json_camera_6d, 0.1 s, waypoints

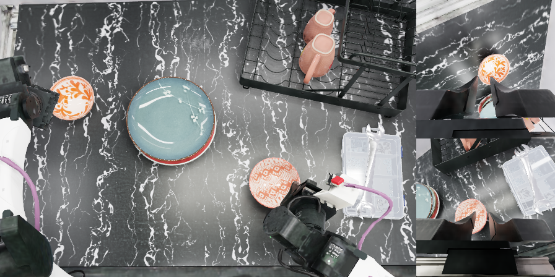R 208 109 915, 24 -66 71, 88 45 13, 35. L -365 -70 959, -29 -14 95, 35 -94 -3, 31. Camera 1025, 0 -25 -97
{"right": {"position": [0.208, 0.109, 0.915], "rotation": [0.403, -0.598, -0.693, 0.884, 0.449, 0.127], "gripper": 0.035}, "left": {"position": [-0.365, -0.070, 0.959], "rotation": [-0.892, -0.319, -0.321, 0.345, -0.938, -0.028], "gripper": 0.031}}

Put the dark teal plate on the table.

{"right": {"position": [0.208, 0.109, 0.915], "rotation": [0.400, -0.595, -0.697, 0.886, 0.447, 0.126], "gripper": 0.034}, "left": {"position": [-0.351, -0.050, 0.945], "rotation": [-0.825, -0.439, -0.355, 0.460, -0.887, 0.028], "gripper": 0.020}}
